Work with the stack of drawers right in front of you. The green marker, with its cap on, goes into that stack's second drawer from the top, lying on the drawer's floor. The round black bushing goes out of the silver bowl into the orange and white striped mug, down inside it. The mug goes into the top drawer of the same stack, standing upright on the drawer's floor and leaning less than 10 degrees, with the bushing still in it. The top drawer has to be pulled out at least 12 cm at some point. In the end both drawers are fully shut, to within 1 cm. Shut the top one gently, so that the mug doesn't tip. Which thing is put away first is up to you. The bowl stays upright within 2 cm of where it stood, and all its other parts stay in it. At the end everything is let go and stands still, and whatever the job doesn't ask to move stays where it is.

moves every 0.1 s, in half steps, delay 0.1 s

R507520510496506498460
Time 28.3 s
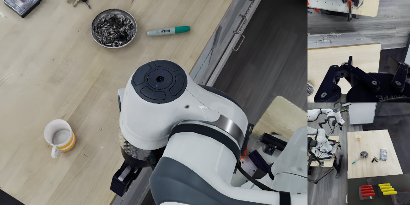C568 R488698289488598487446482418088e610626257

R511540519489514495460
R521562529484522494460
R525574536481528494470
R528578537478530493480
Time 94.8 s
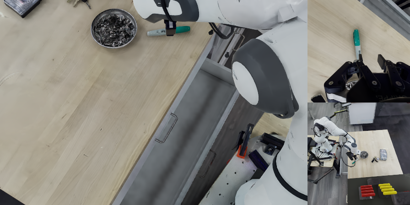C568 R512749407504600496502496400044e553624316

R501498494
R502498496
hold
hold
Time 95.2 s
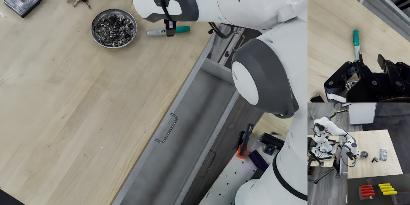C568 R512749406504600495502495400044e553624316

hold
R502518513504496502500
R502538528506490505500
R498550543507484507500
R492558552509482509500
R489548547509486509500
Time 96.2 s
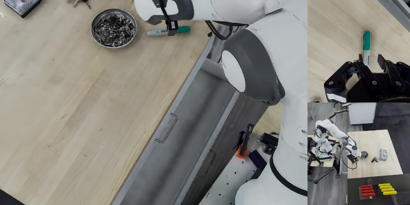C568 R512758413503600498510498401044e550628322

R489520512503496508500
R493518507503498508500
R496520505503498508500
R497522502503498508500
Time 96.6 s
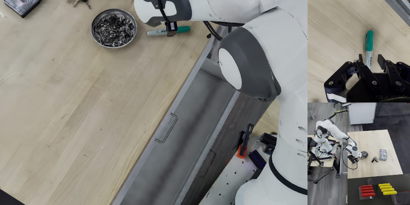C568 R512761414503600498511498401044e550630324

R497524500503498508500
R496520498503498508500
R494516499503498508500
R493510497503498508500
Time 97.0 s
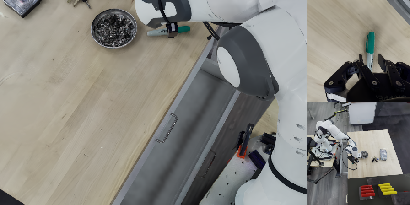C568 R513763414504600498512498401044e549631325

R493506497503498508460
R492506499503498508460
R494506499503498508460
R496504498503498508470
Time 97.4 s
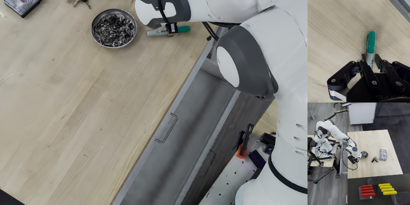C568 R512764414502600499512499401020e549631325

R499504496503500505480
R499504496501500502483
R501504494501500502483
R501504494500500500483
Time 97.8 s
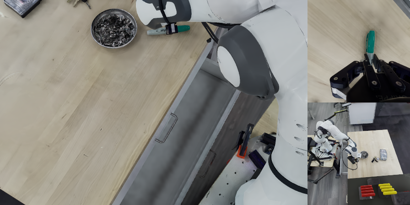C568 R512764415500600500512500401017e549631325

R500502493
R501502494
R501502494
R501502494
R501502494
R501502494
R501502494
R501502494
R501502494
R501502494
R501502494
R501502494
R501478494
R501452494
R515432480502512499490
R528416463503524500490
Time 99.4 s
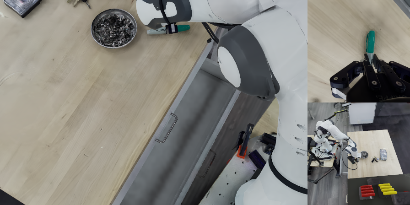C568 R512763415500600501512501401017e550630324

R551430440503538498490
R569450425505548497490
R579468418505554497490
R579478421508556494490
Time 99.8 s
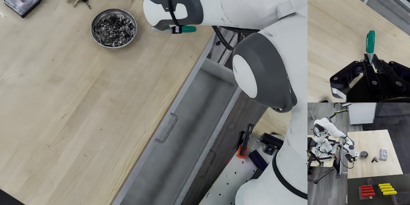C568 R517756409499600502495502400017e554624317

R578484423510556493490
R575484426511556495490
R573484427511556495490
R574484428512556496490
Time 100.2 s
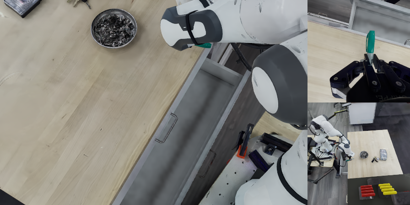C568 R530756397502600505465506407017e560619307

R574484431512556496490
R575486433512556496490
R573492434510556498490
R571500438512558499490
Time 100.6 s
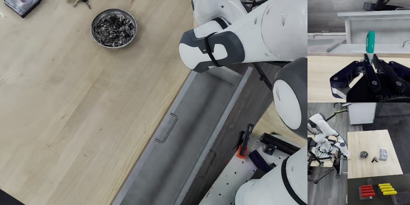C568 R539757388505600508444510418017e565616300

R567520446510558500490
R560536453510558503490
R548556467508552504490
R537570479505548504490
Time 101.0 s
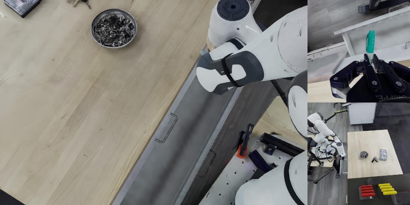C568 R548762379507599510423511437017e569615297

R520582493503540505490
R507592503501534504490
R499598513499530506490
R494602519496530505490
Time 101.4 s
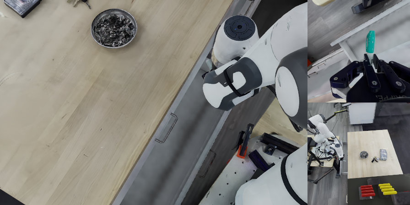C568 R550775375504599510411508454017e565618307

R489604520496530505490
R486604522497528507490
R483604521497528507490
R484604519497528507490
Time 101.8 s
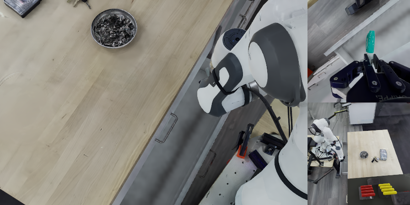C568 R549787374502600509407505464017e560625320

R484606519497528507490
R484606519497528507490
R484608519497526510490
R484608519497526510490
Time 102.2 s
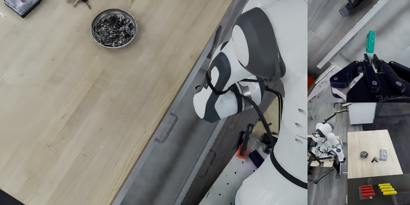C568 R548800373499600508403501476017e557635333

R484608519496520508490
R482610520495514506490
R479610519493504505490
R477608519491498504490
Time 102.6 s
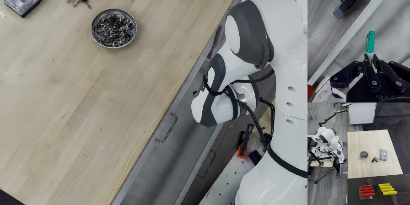C568 R546814373496600506401497483017e557647345

R482584520492496503490
R485576520494490502490
R489568520493486500490
R488564518493484500490
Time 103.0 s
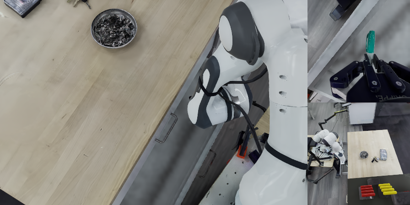C568 R544826373494600502402495481017e557659352

R491550516493488500490
R494546512493490500490
R495540511493490500490
R497536510494492499490
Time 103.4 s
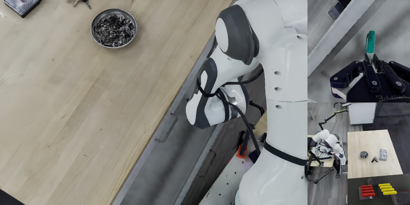C568 R542831374494600501403494478017e556664354

R500534507494492499490
R502532506494494499490
R503532505494494499490
R505532504494496499490
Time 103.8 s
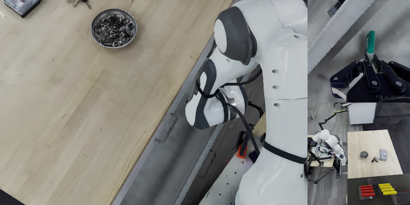C568 R542834373493600501403494476017e556667355

R505528507496496498490
R505522507496496498490
R504516509
R502512510
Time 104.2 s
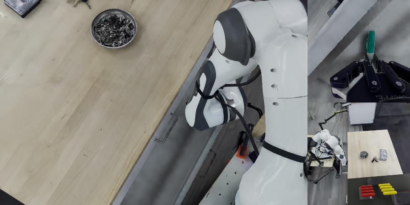C568 R542837373494600500403494476017e556669356

R502510510
R504510509
R506510508
R508508504
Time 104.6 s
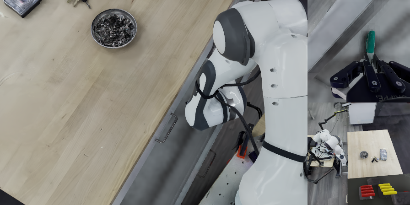C568 R542837373493600500403494475017e556670356

R507506503
R504502499
hold
hold
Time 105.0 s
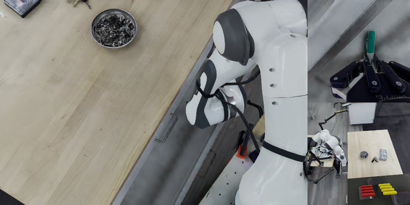C568 R543838374494600498404494474017e557670356

hold
hold
R499498498500500500517
R499498498500500500517
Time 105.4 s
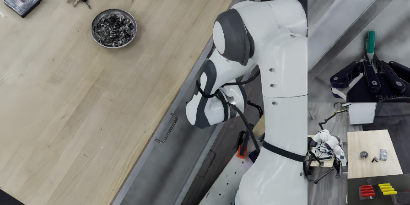C568 R543838374494600498404494474017e557670356

R500498500500500500517
R500498500500500500509
hold
hold
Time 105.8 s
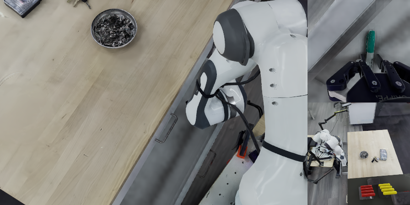C568 R543838374494600498403494474034e557670356

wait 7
R497472492
R497448485
R494404477
R491370470
R493348469497496500500
R497340468497492500500
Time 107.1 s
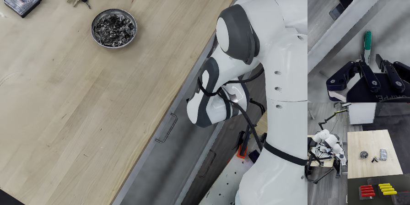C568 R542829373494600499404494474034e557661353

R529370475495480496500
R561404482494470495500
R586444494491460494500
R602470507491454494500
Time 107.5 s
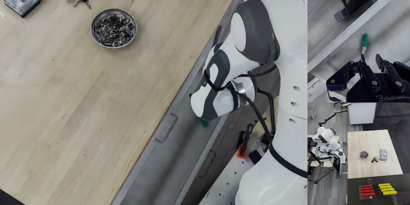C568 R545812371497600496406496465034e561644343

R604484515491450494500
R597488520493450493500
R593488521493448493500
R588490521493448493500
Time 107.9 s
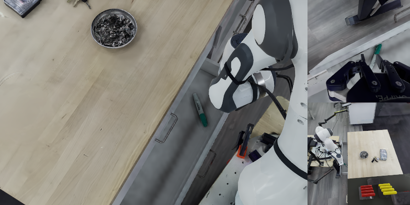C568 R563809371504599490418497443034e570640341

R586494518494448495500
R588498517492450496500
R565520516495462496500
R543544516496472498500
